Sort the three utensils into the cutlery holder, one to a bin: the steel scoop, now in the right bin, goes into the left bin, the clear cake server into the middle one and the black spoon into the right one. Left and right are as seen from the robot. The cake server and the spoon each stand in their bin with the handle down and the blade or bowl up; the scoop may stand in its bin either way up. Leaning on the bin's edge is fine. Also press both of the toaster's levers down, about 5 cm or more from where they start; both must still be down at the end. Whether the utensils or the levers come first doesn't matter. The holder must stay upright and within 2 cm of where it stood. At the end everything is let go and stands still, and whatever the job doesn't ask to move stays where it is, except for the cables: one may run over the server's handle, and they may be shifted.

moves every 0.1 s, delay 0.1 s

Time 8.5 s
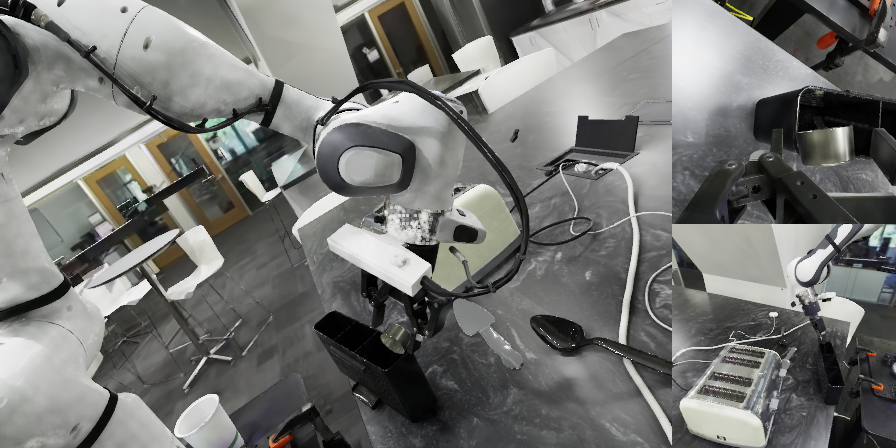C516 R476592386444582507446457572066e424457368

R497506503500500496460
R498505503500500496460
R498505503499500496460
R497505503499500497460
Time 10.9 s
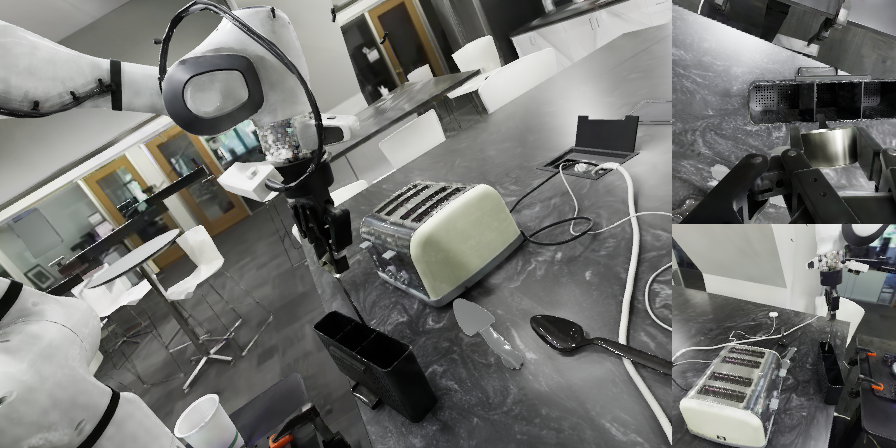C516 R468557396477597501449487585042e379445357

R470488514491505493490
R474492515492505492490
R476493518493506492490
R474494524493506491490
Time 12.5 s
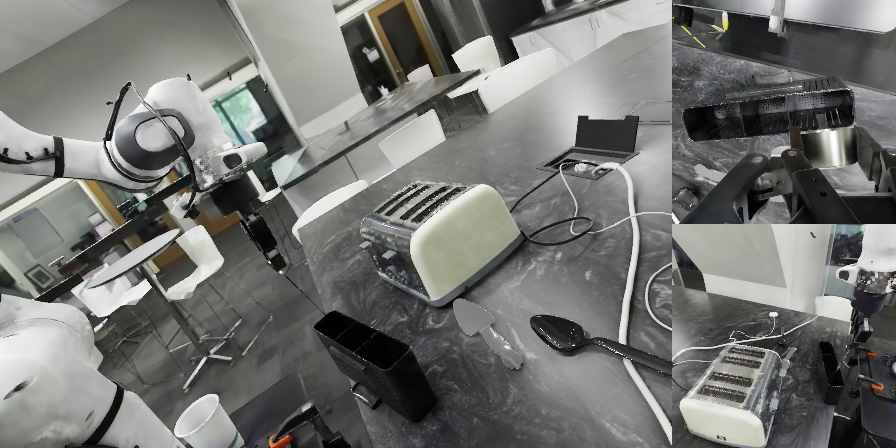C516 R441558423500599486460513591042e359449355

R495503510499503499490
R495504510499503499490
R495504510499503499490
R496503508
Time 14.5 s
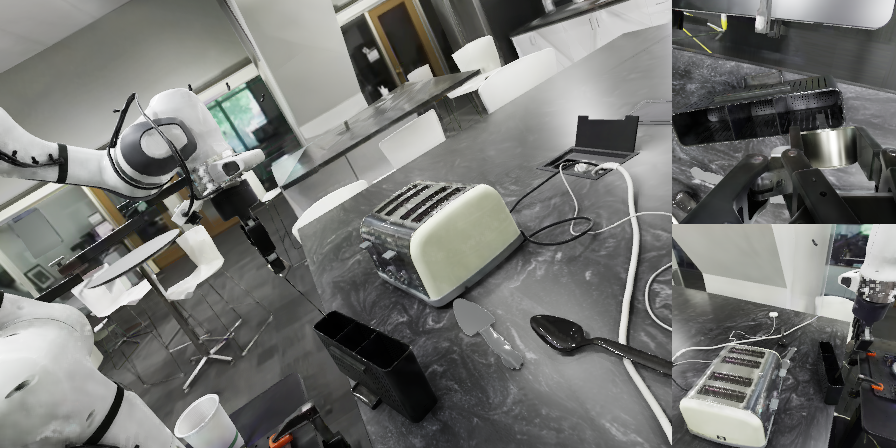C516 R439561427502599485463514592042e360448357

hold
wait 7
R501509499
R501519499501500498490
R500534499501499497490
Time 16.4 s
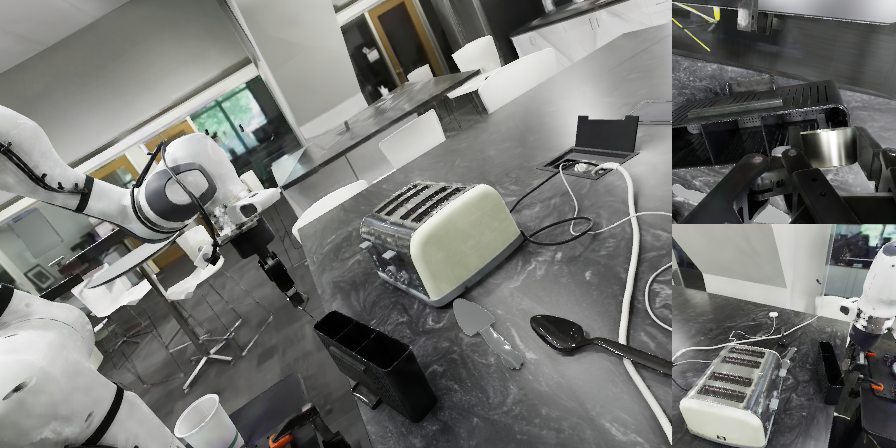C516 R438580427506599488463514592042e368446363

R503528499502500497490
R502519500
R502513500
R502509500
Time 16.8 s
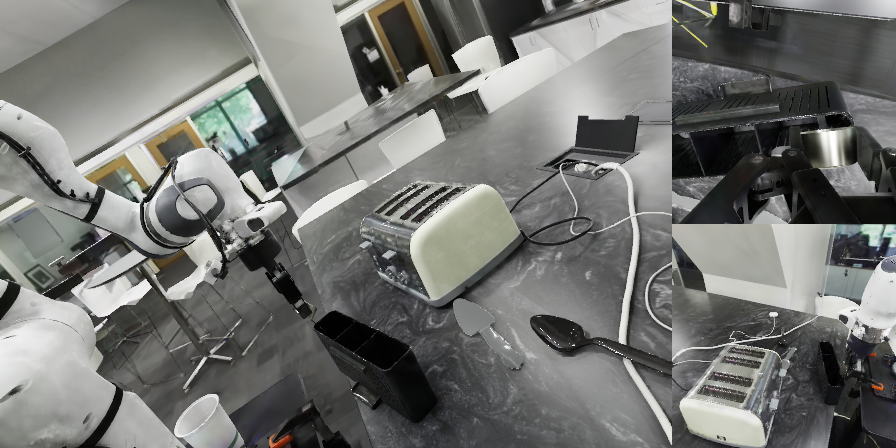C516 R438586427507599488464514592042e372446366

R503507499
R503506499501499498524
R502506499501499499524
R501504499501499499524
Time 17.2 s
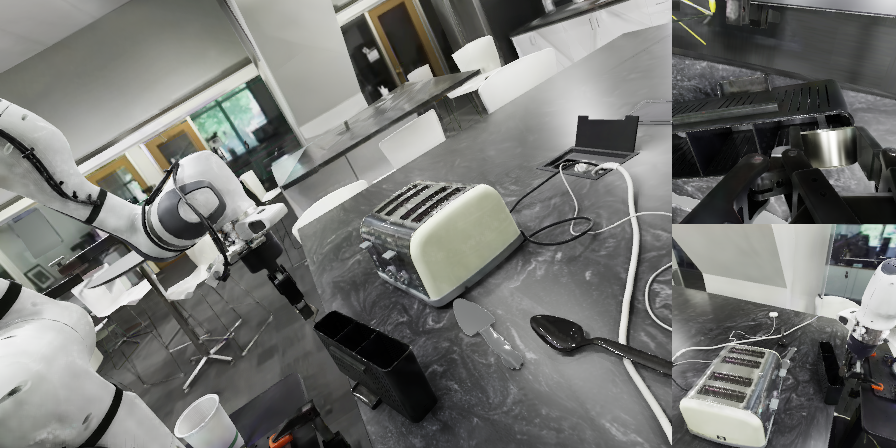C516 R438587427508599489464513592045e373446366

R500502499500500500517
R500501499500500500508
hold
hold
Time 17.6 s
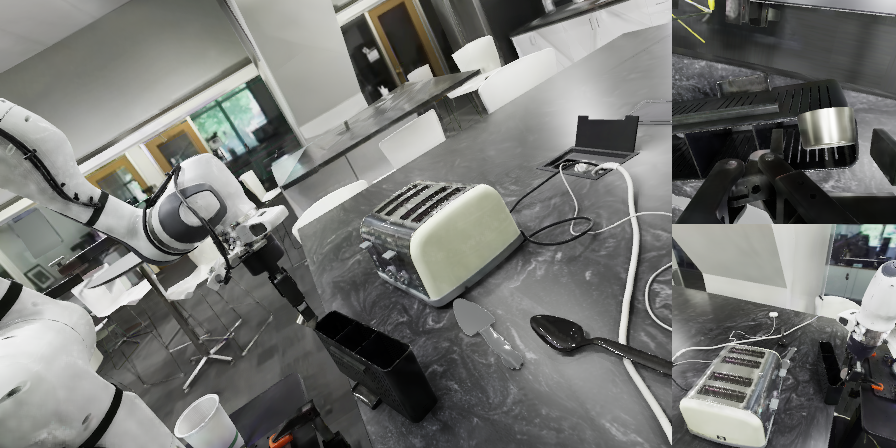C516 R439588427509599490463513592066e374446367

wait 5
R499486501
R498472502
R510473511502499498460
R521477520505499497460
R518485518504499498460
R525495521504498498460
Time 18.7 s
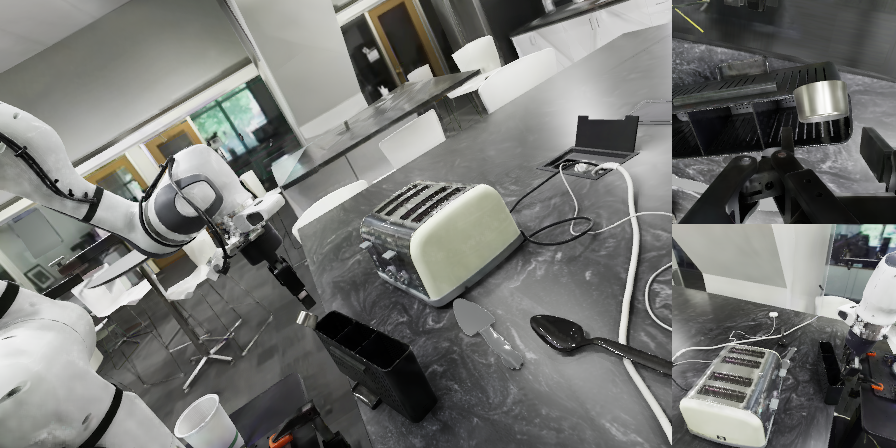C516 R442583429513599492464512593048e372446366

R532503523505498498460
R538509529505498498469
R529510524504499500478
R529508528504500500485
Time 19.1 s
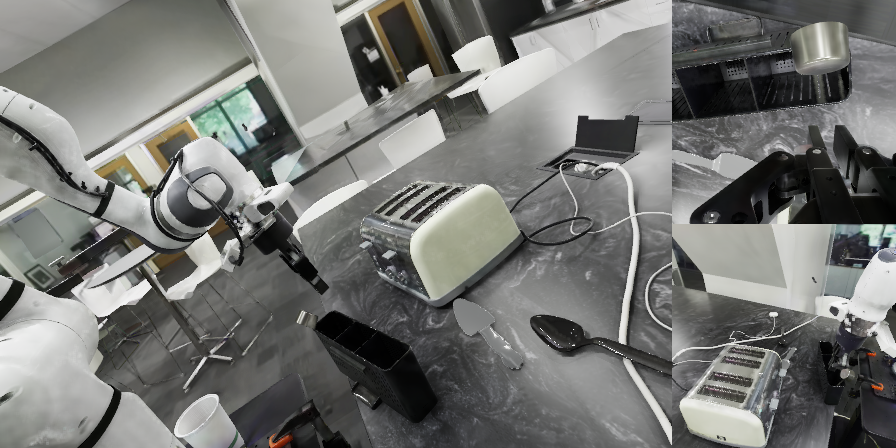C516 R451583434518598496463510592010e377446368

R532505531505500499495
R538503534506499498500
R530502527504500499500
R531502528504500499500
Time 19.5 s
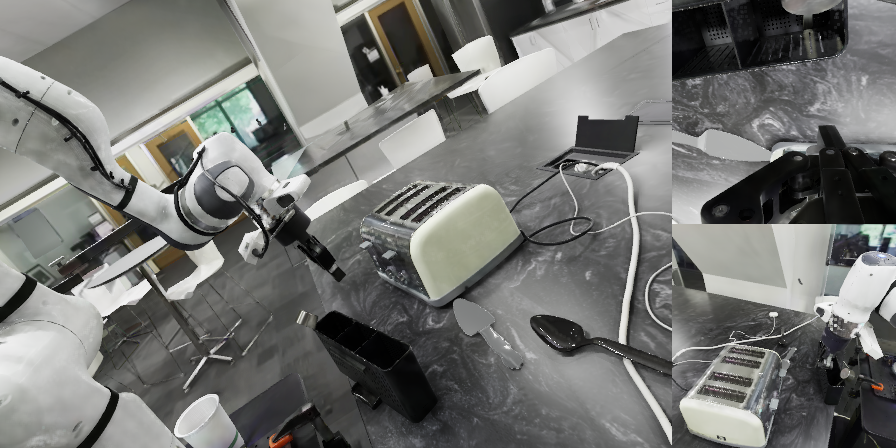C516 R460584440521598501462507592000e388446372

R534501530505500498500
R537499532505499498500
R531500526504500499500
R529498522504500499500
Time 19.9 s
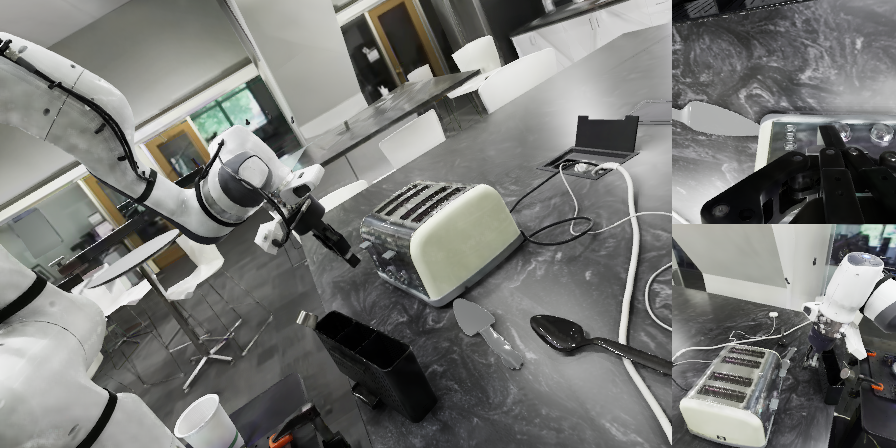C516 R469584447524597505461505592000e397448374

R526497519504500498500
R525495517504500498500
R522494515503500498500
R519495512
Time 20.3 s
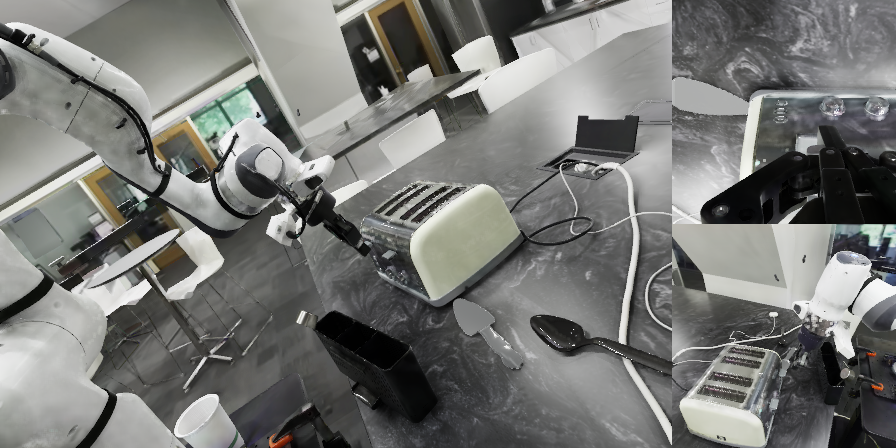C516 R475583452526596509461502592000e403449375

R517496510502500499500
R515496509
R514497508502500499500
R514497508
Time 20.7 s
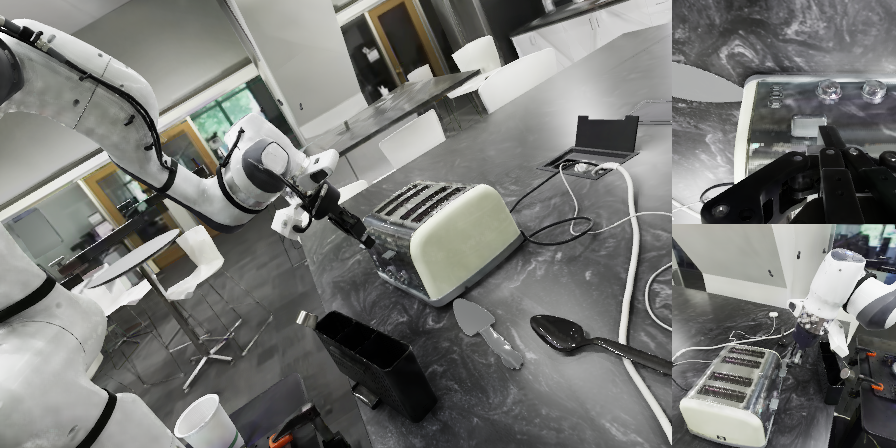C516 R479581455527596511461500592000e405450375

R514497507
R512498506
R510498504
R508499502
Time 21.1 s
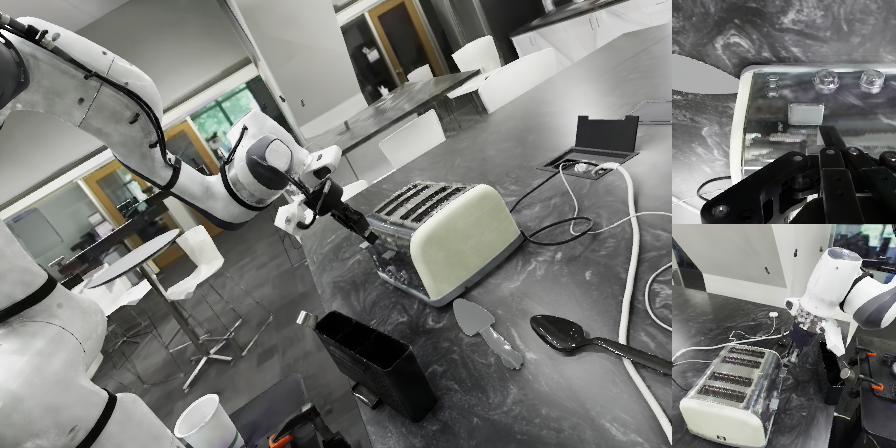C516 R481581456527595512461499592000e407450375

R507499501
R506499501
R506499501
R505500501
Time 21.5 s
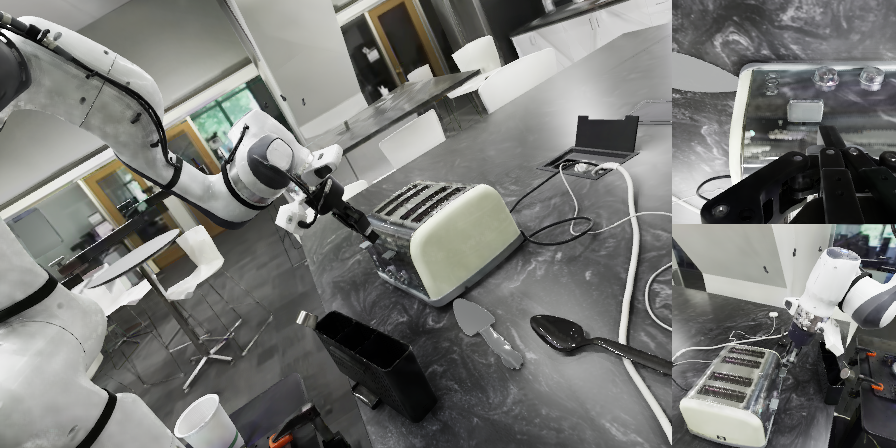C516 R481580456527595513461499592000e407450375

R503500501
hold
hold
hold
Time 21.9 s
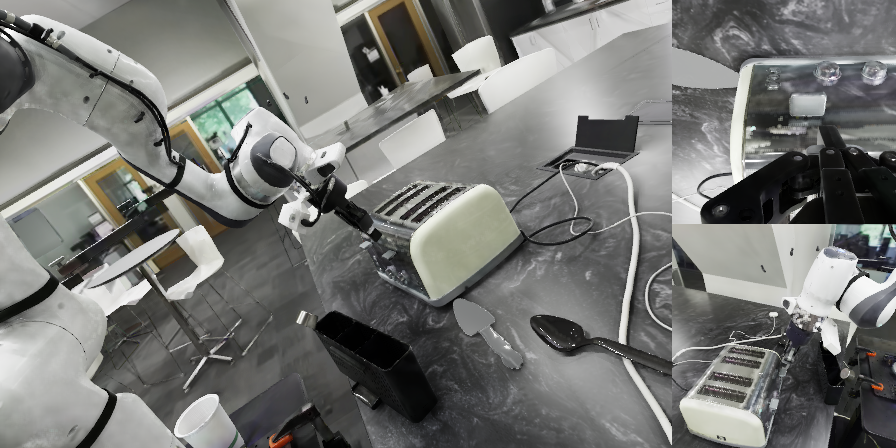C516 R483581457527595513461499592000e408451375

hold
hold
hold
hold
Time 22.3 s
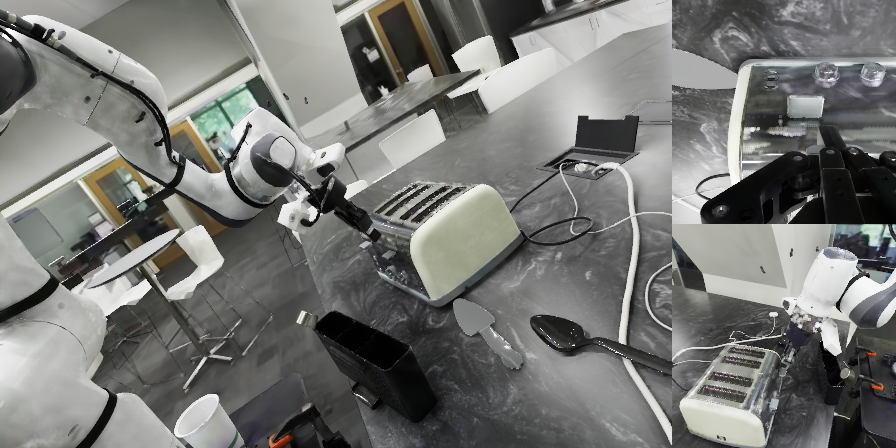C516 R482581457527595512461499592000e408451375

hold
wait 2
R502506497
R503512496
R504524495
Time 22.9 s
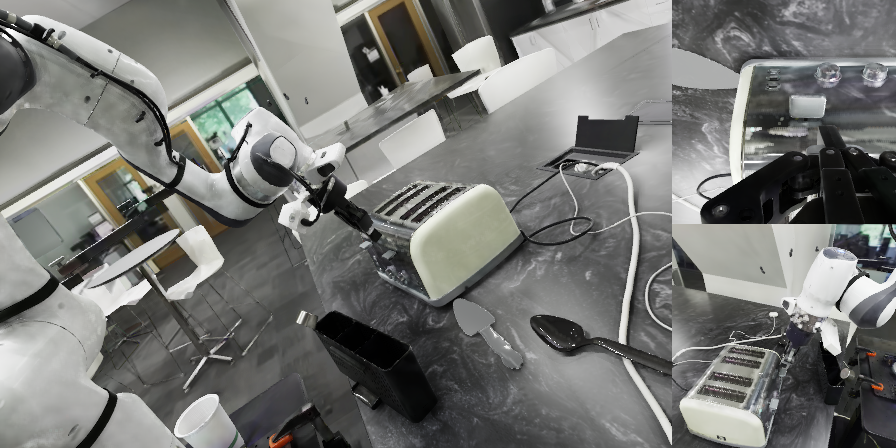C516 R483581456527595512460500592000e409451376

R503534497
R501540501503501500500
R499543506504501501500
R498544509505501501500
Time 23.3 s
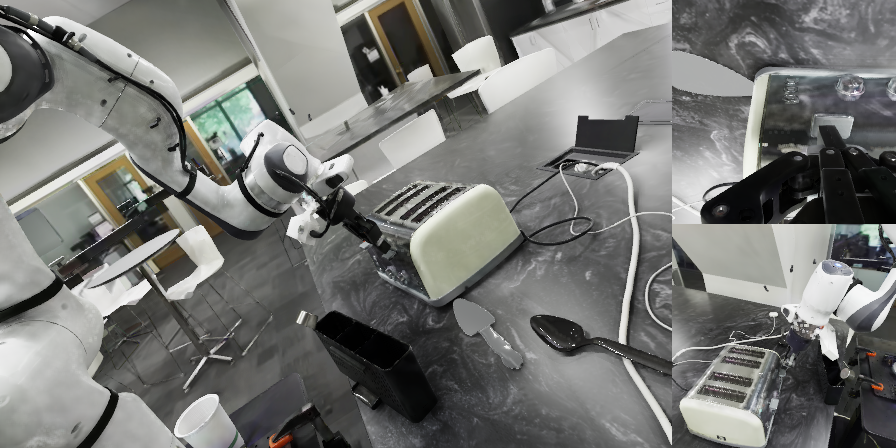C516 R484589453529595509459504591000e414453377

R498544511505501501500
R498539511504502502500
R498535510504502502500
R498527510504502502500
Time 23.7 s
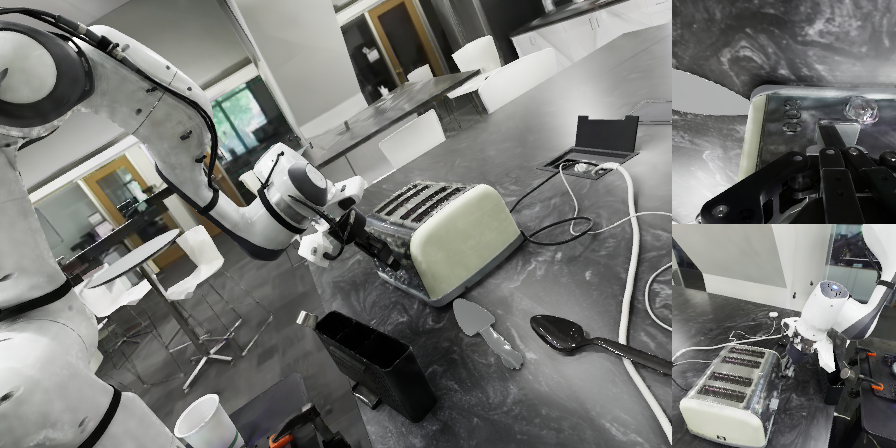C516 R484600453529595509459504591000e421458381

R498520510504501501500
R497513509505501502500
R496508509505501502500
R494494507504501502500
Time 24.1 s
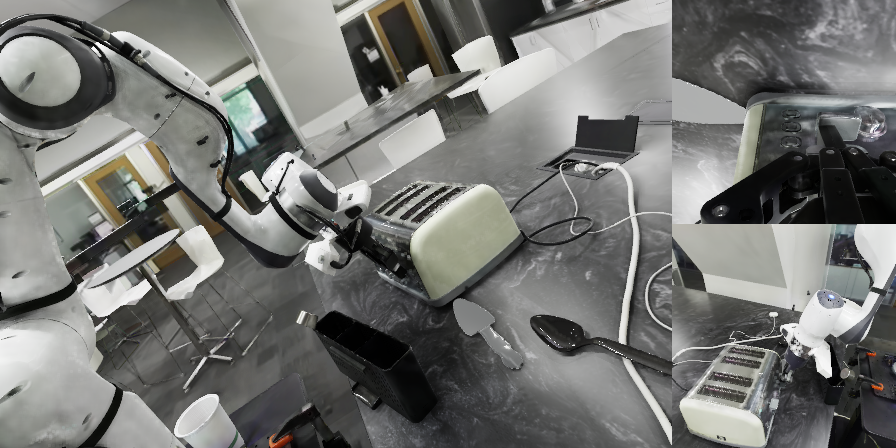C516 R485604453529595509460504591000e424460383

R493481507504501502500
R491459507504501502500
R489438506503501502500
R482435516
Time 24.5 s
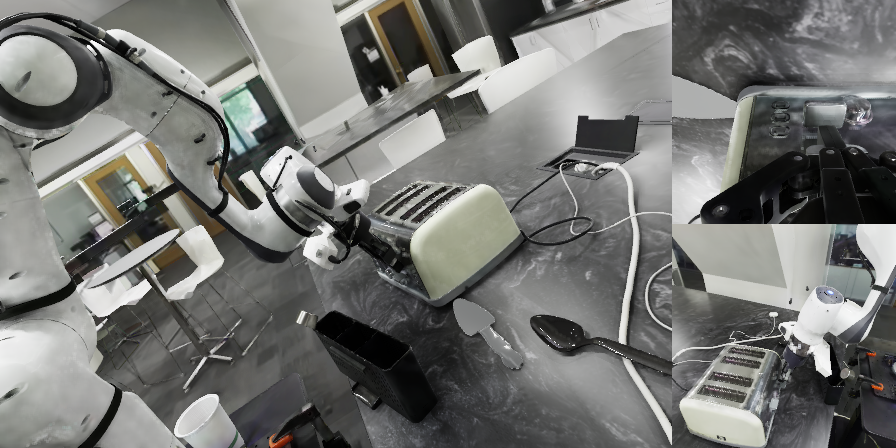C516 R485600456528595511461501592000e422459382

R477439526
R472460533
R471481537
R475495540
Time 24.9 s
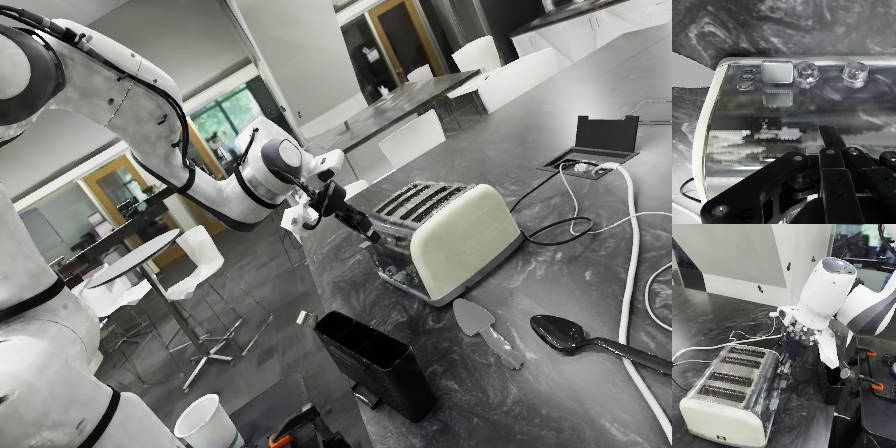C516 R480583465529595512460501592000e413453379

R483502530
R485505532502502502500
R486507536502502502500
R487507534501502502500
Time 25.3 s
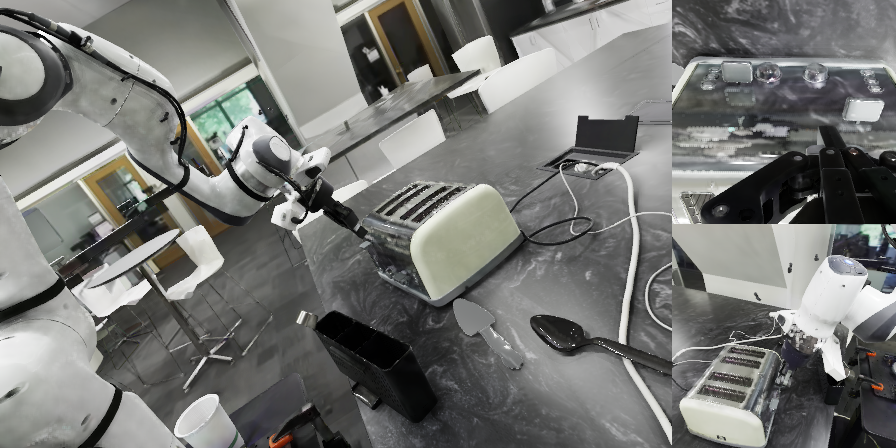C516 R475582474529595512459501591000e412454382

R489506531
R493513521
R497520513
R499531507
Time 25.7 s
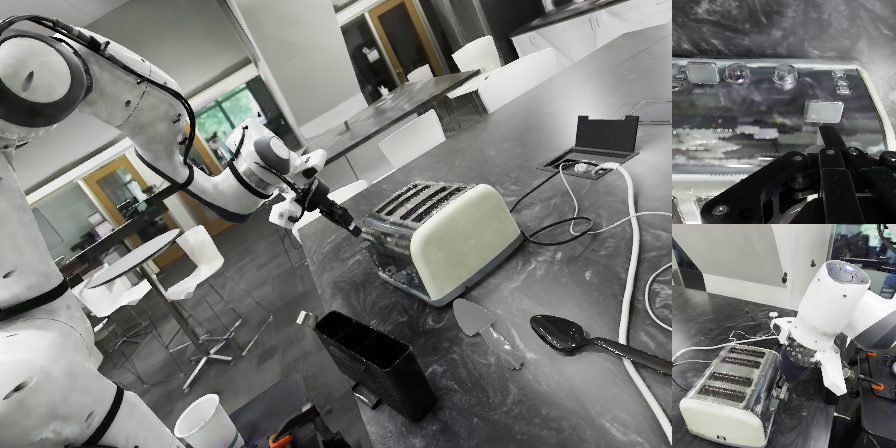C516 R472583482528595512459501591000e414456386

R500540504
R499542506502502501500
R498540508504502501500
R497534510504501502500
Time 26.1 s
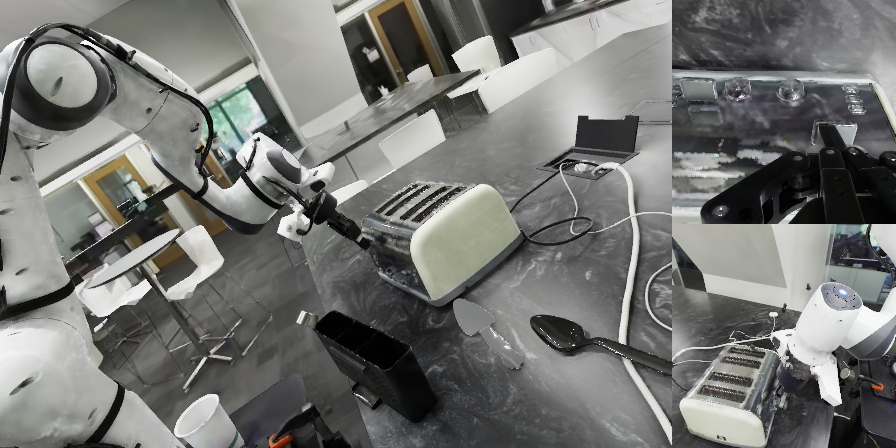C516 R472593481529595509459504591000e419460389

R497524509504501502500
R497520509504501502500
R497517509504501501500
R497517509504501501500
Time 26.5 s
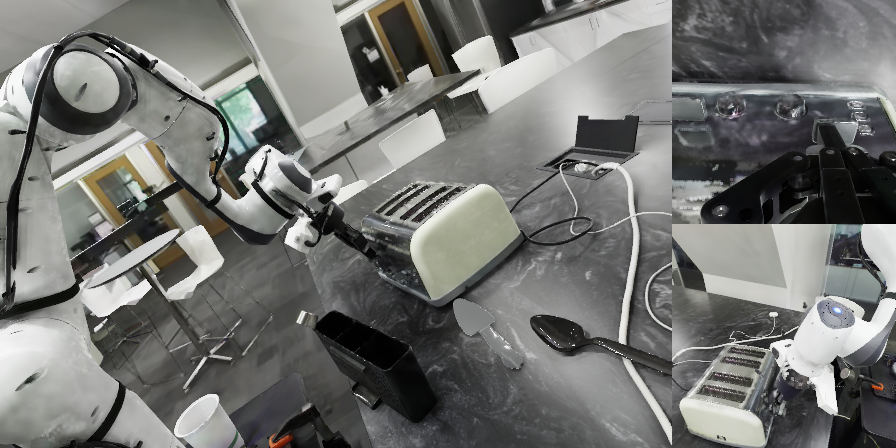C516 R473599481529595509459504591000e422463393

R496517508504501502500
R496516508504501502500
R496516508504501502500
R495515508504501502500
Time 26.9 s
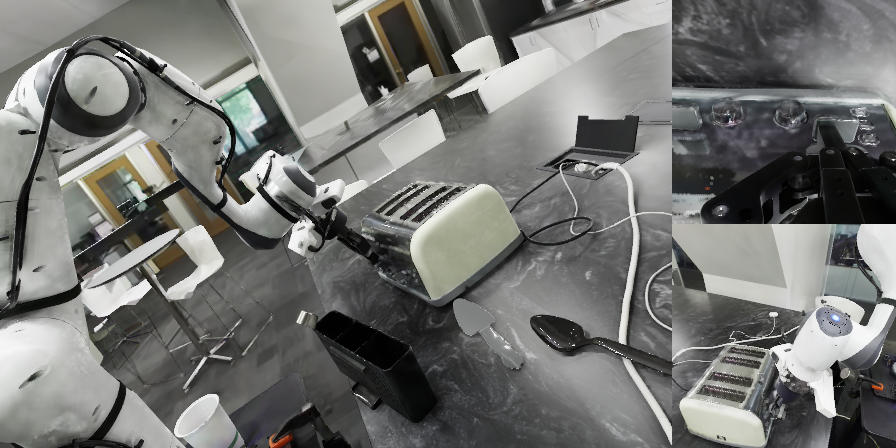C516 R473603481529595509459504591000e423465394

R495514508504502502500
R495511508505502502500
R495508508505501502500
R494508507504501502500
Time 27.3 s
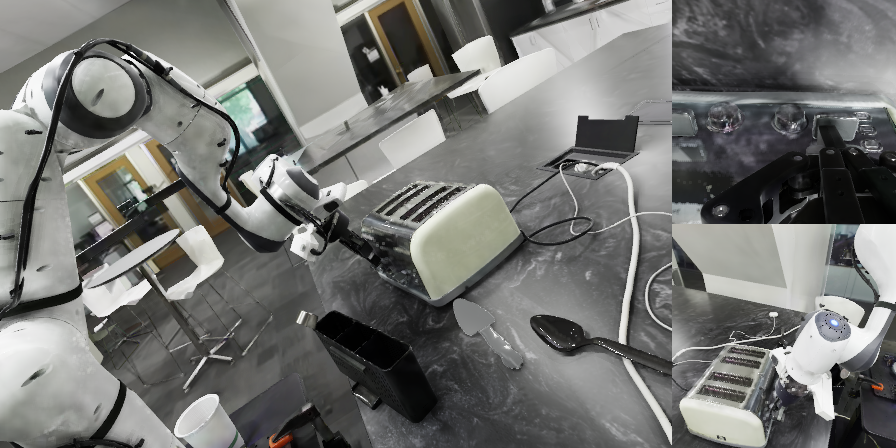C516 R473604482530595509460504592000e424466395

R494508506504501502500
R494508506504501502500
R494508506504501502500
R494508505503501503500
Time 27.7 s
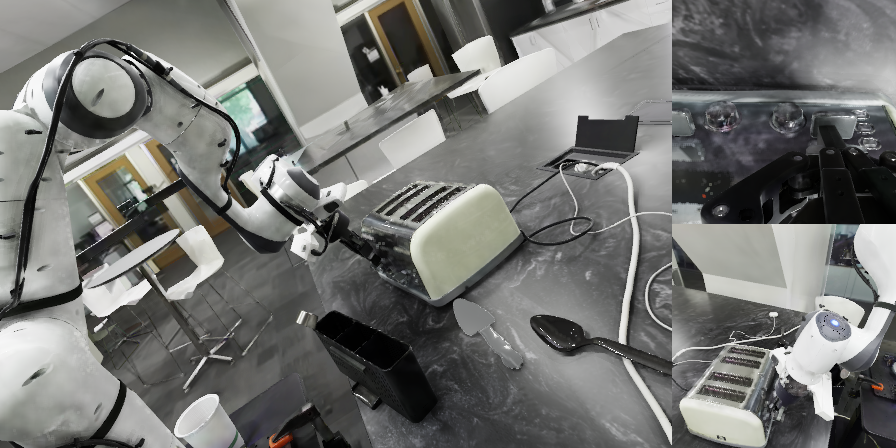C516 R473604482530595511460502592000e424466395

R494508503502500502500
R494508503
R494508502
R489494500
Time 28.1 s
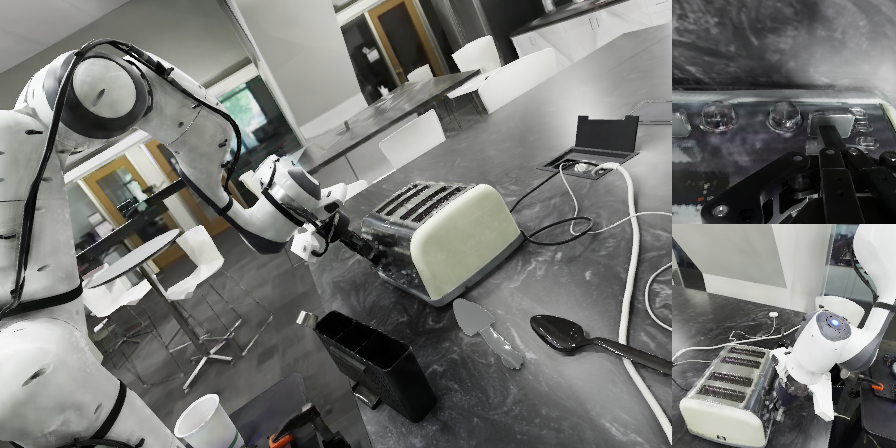C516 R473604483530595512460501592000e424466396

R484481498
R478463486501505503514
R473445472501511503500
R477445454500517502507
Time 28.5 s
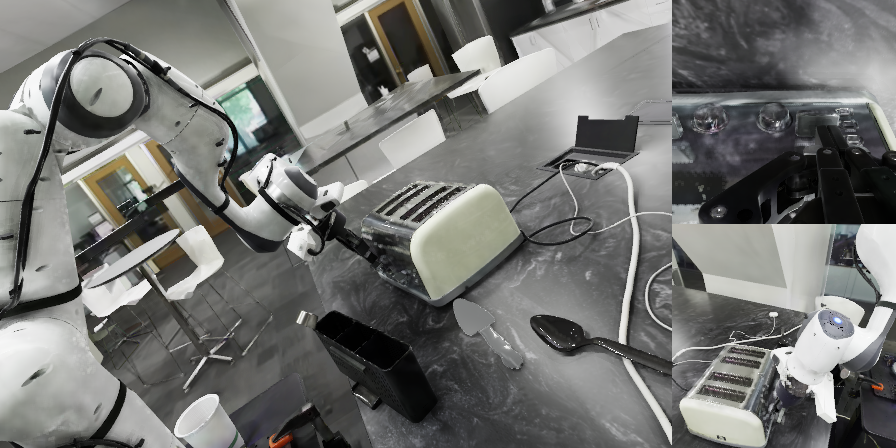C516 R471601484528595513463498593008e422464394

R482452439498520501500
R486468443498517501500
R487477441498520502507
R488482441499524503507
